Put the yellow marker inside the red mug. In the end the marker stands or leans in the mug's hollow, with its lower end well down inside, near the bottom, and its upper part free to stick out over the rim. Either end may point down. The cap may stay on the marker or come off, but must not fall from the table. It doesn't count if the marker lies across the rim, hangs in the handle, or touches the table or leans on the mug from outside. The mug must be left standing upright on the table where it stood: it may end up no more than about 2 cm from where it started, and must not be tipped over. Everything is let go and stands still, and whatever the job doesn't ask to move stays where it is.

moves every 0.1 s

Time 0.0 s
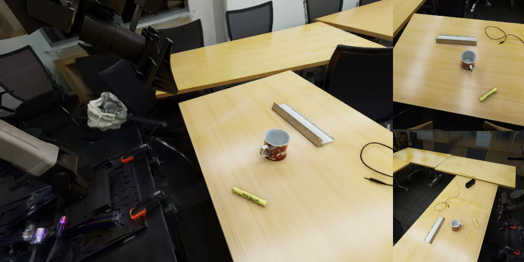C542 R474550352566568531541501409075

R505510498500503501500
R509520496500507503500
R514534493500510505500
R517549490499513508500
R518559487498515511500
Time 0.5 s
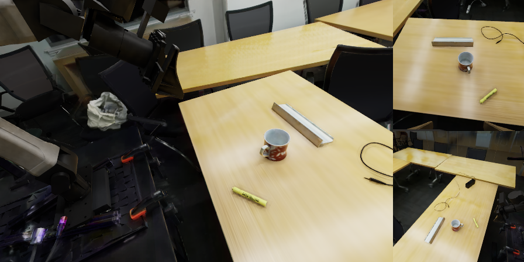C542 R478555351568568528534503406074

R519561487498516511492
R519557487499516510492
R519554487500516508500
R518554487500516508496
R517556487500516508493
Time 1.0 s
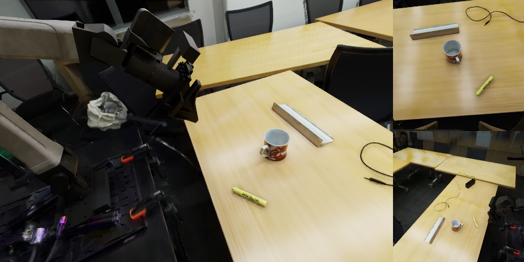C542 R485572348565575516517506402059

R516556488499516508500
R516557487499516509496
R515557486499516509493
R514555485499516509500
R514554485499516508496
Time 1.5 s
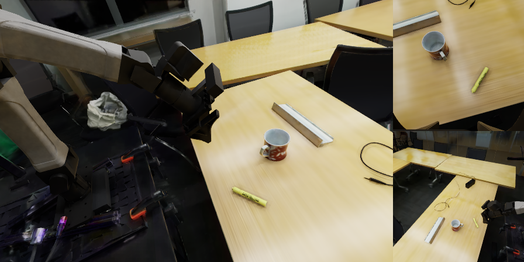C542 R492588345560580506500507400056

R515553486499516508494
R516550487500516507500
R519547487500517506500
R521544487500517505495
R522543487500517505500
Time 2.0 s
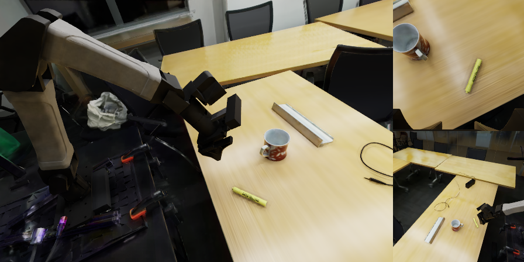C542 R499607341551586494480506402046

R520546486500518506500
R518548485499518508500
R515547485499518508500
R506535487499513507500
R500532487499512508500
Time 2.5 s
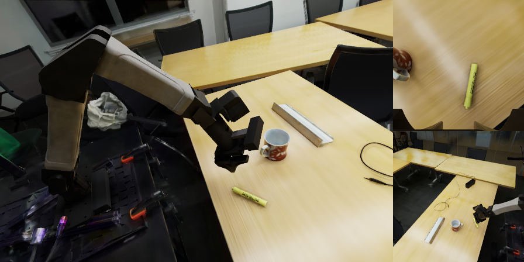C542 R509620338546588487462506408046

R498531487498511509500
R499533487498511510500
R492535486498510512500
R486533486498509512500
R484529487497507512500
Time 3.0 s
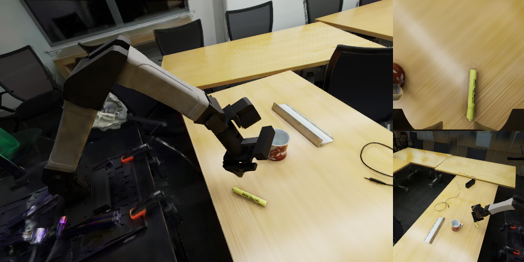C542 R514626336543589483452507412046

R484527488497506511500
R485525489497505511500
R485526489498505511500
R485527488498506511500
R484527488498506511500
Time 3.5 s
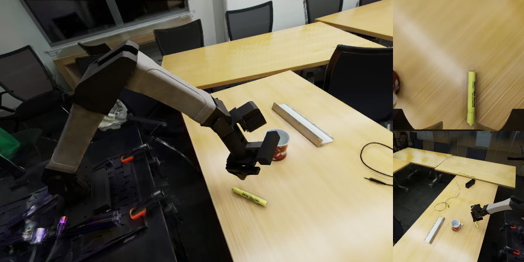C542 R516628335541589481448506415046

R482525489497505511500
R480522490497503510500
R480520491497502510500
R480519492497502509500
R480520492497502509500
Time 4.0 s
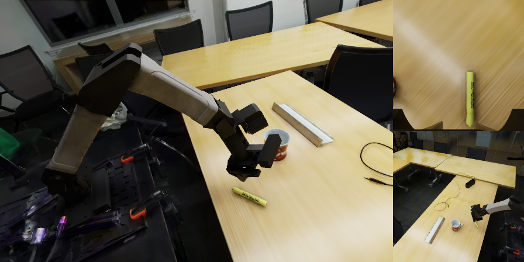C542 R516629335539590480446505416046

R481519492497502509500
R482518493498501509500
R486513494499501507500
R494505496499500503500
hold
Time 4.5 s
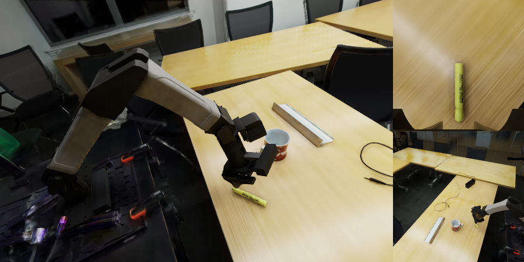C542 R511635332530593478444498417046

R503497501
R503498502
R503498502
R503498502
R503498502
R503498502
R503498501
R503498501
R503498501
R503498501
R503498500
R502498500
R503498501
R502498501
R502498500
R509502495
R515507490
R524514484
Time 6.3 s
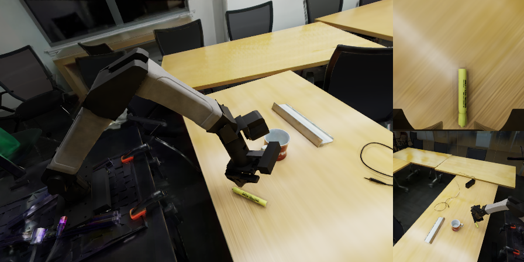C542 R514633332533592478445500416046

R526525476
R514528478500500504500
R506533482501499506500
R504534488501498506500
R506535493502498505500
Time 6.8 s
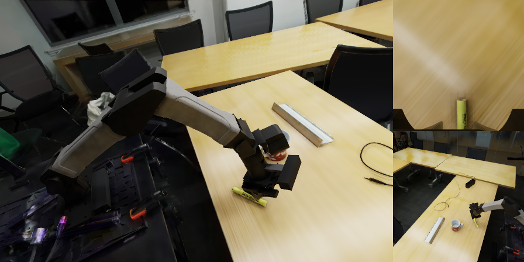C542 R526640324536590476444500417046

R501536495502498506500
R494532496502499506493
R492528498502499506493
R491521500502499505460
R493516502502499504465
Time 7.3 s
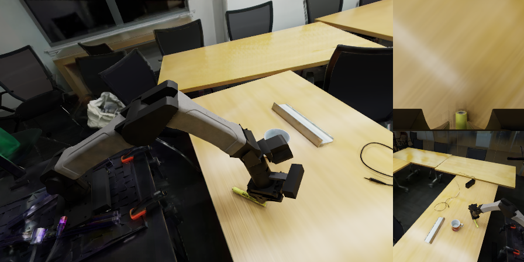C542 R528647322534591475444499417018

R492513502503499504474
R492513502503499504490
R491513502503499504491
R492513501502499504491
R493503502501498501491
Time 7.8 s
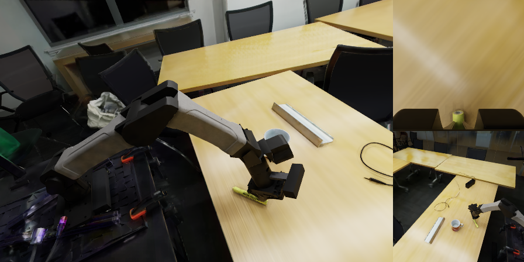C542 R528647322535591476444499417010

R493494503501497499491
R496478507498494492491
R500461512496492485491
R507445519494490480492
R522432527494489474500
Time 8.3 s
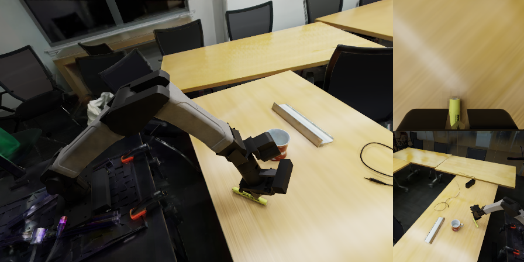C542 R523644324542588477451501413000

R532436523495492475500
R500500500500500500500
R500500500500500500500
R491508496500501504500
R488503499499500504500
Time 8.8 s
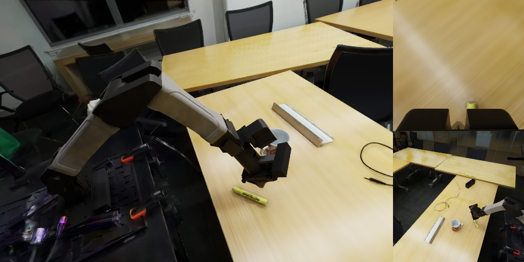C542 R528638328552583479456505410000

R489501500499500503500
R489501501499500503500
R488502498500501506540
R487503495501502510540
R485505491502505516538
R487505488504507519516
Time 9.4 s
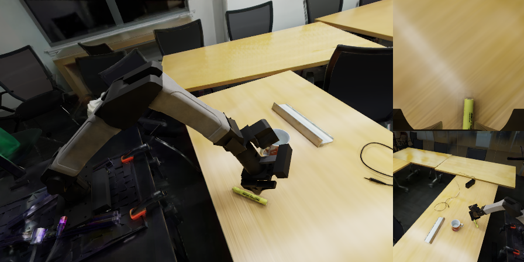C542 R527639328546586479455502411047

R487511487503507518500
R481519488503506517500
R479525494502504514500
R481526499502503510500
R487519501501502506500
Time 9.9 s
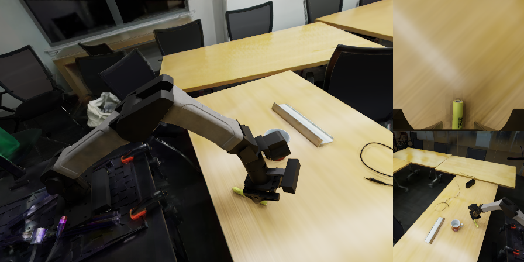C542 R525645323533592479451498413046

R495512501501502503500
R499508501
R501508501
R502508501
R503508500
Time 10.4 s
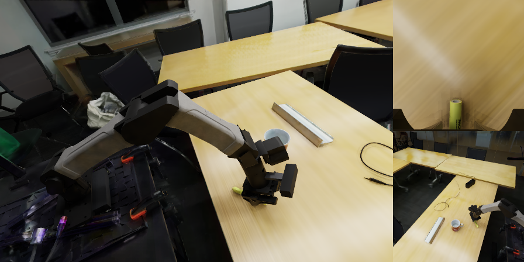C542 R523650323530593479451496413046

R504508500
R504505500
R504503500
R503503500
R503503500
R503503500
R503503500
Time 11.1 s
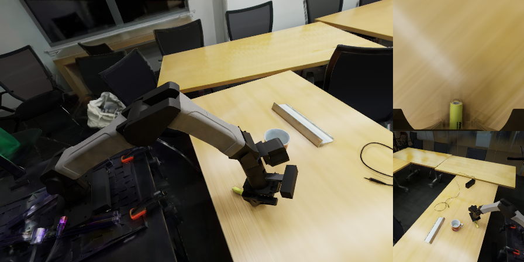C542 R523651323530593479451496413046

R503503500
R502503500
R502502500
R502502500
R502502500
R502502500500501499488
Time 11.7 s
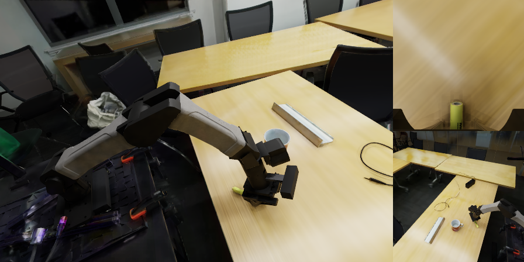C542 R524651324530593480450497413041

R502501500500501499488
R500500498499500500463
R498500497499500501471
R498500498498500501480
R497500498498499501487
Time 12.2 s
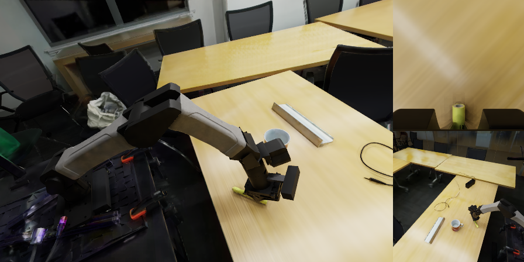C542 R525651324531593481449499414013

R496500498498499501487
R497500498498499501487
R497491498497498498490
R498482499497497496490
R502465504495495489490
R506449508493492483490
R517432515492490477490
R530433518494491476490
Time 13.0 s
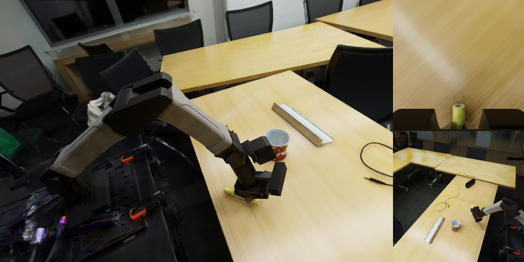C542 R519647325537590478453498412013

R538440515497494478490
R538435516496494476490
R531431520495493475490
R531422527493491473490
R530430526495492476490
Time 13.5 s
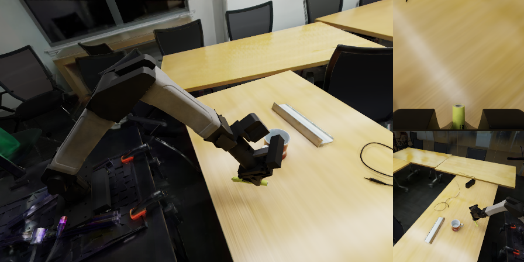C542 R526635330555581478460502408013

R536425532495492474490
R534424532495492473490
R534423535494491472490
R526434527495493477490
R528431530495493476490
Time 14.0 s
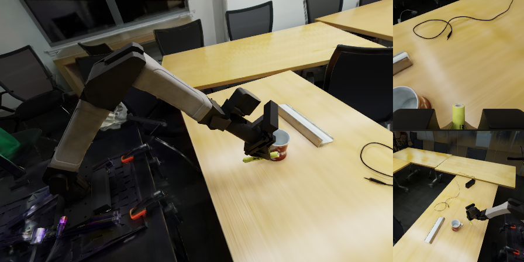C542 R537619345577561483473506404013

R529430533495493474490
R533426537494492471490
R528433531496494475490
R529436532496494474490
R530441531496494474490
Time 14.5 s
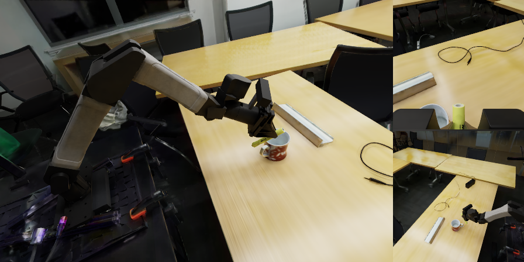C542 R545606356590541488484506401013

R526450525497495477490
R524461527496494477490
R520472528495494478490
R517477525495495481490
R515479524495494481490
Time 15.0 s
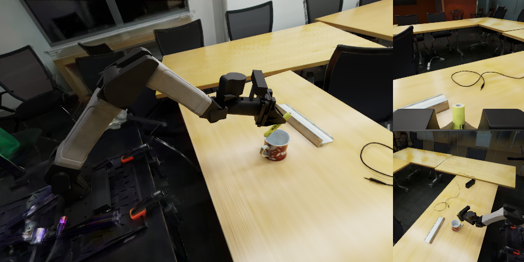C542 R553601365598520494493504400013

R514476521496495481490
R514474519497495480490
R512475518498495482490
R509477517498495484490
R507478516498495486490
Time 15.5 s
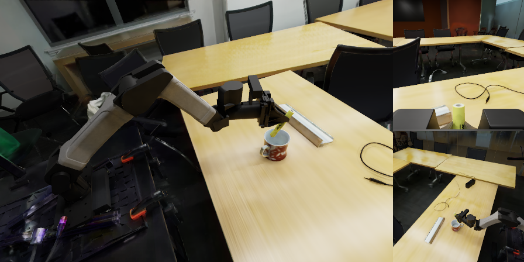C542 R557603368600505496496500400013

R506479517499494487490
R505481517499494487490
R504483517499494488490
R503483516499494490490
R502481514499495492490
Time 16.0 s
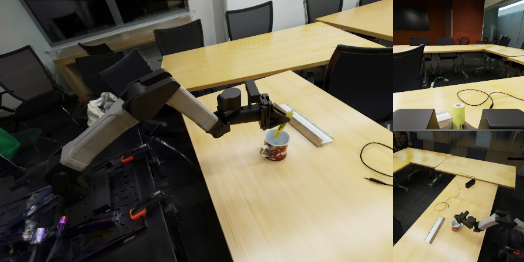C542 R558604370600497499499499400013

R501477514500496493490
R502476513500496494490
R501477513500496494490
R501479512500496495490
R501481511500497495490
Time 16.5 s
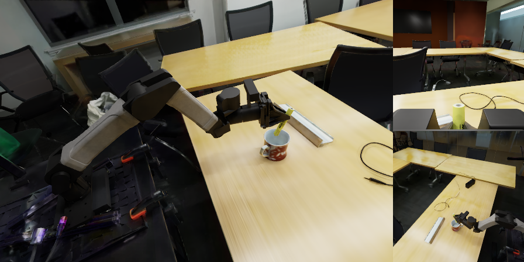C542 R558602372600494501501499400013

R501484508500498497490
R501487503
R501490500
R501491498
R501492498
R501492498
R501492498
R501493498
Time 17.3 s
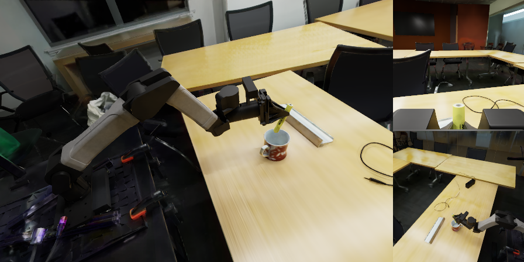C542 R558601374600492503503498400013

R501493499
R500496499
hold
R500504499
R499506499
